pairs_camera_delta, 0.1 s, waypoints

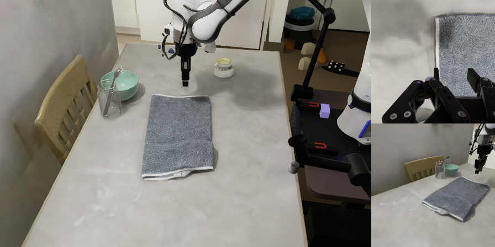R 1 -163 1352, 0 76 65, -2 65 -76, 50. Camera 862, 0 -76 -65

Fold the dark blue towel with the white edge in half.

position x=-12 y=+17 z=+36 rotation rx=+0.0 ry=-0.1 rz=+0.0
